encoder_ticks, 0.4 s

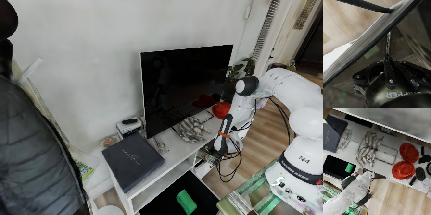R joints -23 79 5 -117 -7 208 -3, 418 -99 326, 21 5 -98, 22 97 10, 4. Camera -28 632 1222, 75 -41 -52, -47 -88 2
1782,2945,2104,714,1973,4416,2018,4

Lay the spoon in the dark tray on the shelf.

1780,2946,2105,715,1976,4417,2013,0
